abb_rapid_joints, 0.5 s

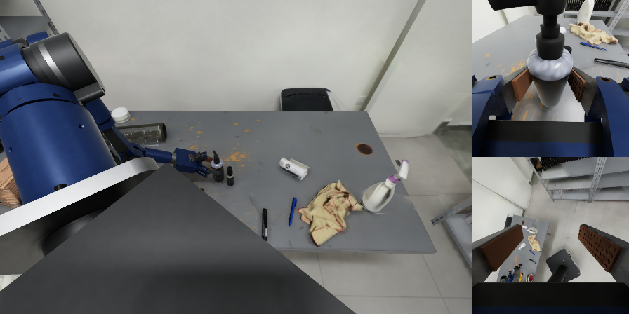R joints 98 -11 -121 -54 -139 -78, 254 -503 769, 59 2 -81, -51 -76 -39, 75. L joints 80 31 -87 -75 -51 11, 370 461 112, 67 -54 -51, -62 -78 0, 48. Torso joints 281. Base. Head 40 52. Camera 6 39 871, 47 41 -78, 65 -76 -1
T_ROB_R: MoveAbsJ [97.6,-11.2,-121.0,-54.1,-139.3,-77.9], vmax, fine, tool0;
T_ROB_R: g_MoveTo 75.4;
T_ROB_L: MoveAbsJ [79.5,30.9,-87.4,-75.1,-50.6,10.9], vmax, fine, tool0;
T_ROB_L: g_MoveTo 48.4;
Set_torso [281.5];
Set_base [0.0,0.0,0.0];
Set_head [40.0,51.5];

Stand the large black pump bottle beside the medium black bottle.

T_ROB_L: MoveAbsJ [79.3,27.2,-91.6,-75.6,-50.2,11.6], vmax, fine, tool0;
T_ROB_L: g_MoveTo 4.8;
Set_head [39.9,51.6];
